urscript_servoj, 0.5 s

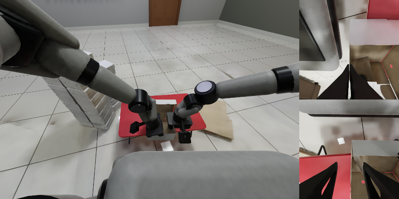R joints -80 47 -99 -117 -36 -19 -55, 327 -74 70, 1 0 -100, -1 100 0, 49. L joints -95 30 -116 -114 -116 -21 9, 298 10 74, -2 -35 -94, 100 0 -2, 1. Torso joints 27. Base. Camera 63 60 542, 70 -1 -71, -1 -100 0
servoj([-1.4021, 0.8271, -1.7304, -2.0424, -0.6240, -0.3382, -0.9618]) # right
rq_move(117) # right
servoj([-1.6597, 0.5165, -2.0310, -1.9816, -2.0246, -0.3695, 0.1552]) # left
rq_move(251) # left
set_torso([0.027])
set_base([0.000, 0.000, 0.0000])

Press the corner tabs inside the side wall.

servoj([-1.4020, 0.8271, -1.7304, -2.0426, -0.6240, -0.3340, -0.9618]) # right
rq_move(152) # right
servoj([-1.6601, 0.5220, -2.0348, -1.9772, -2.0334, -0.3627, 0.1610]) # left
rq_move(255) # left
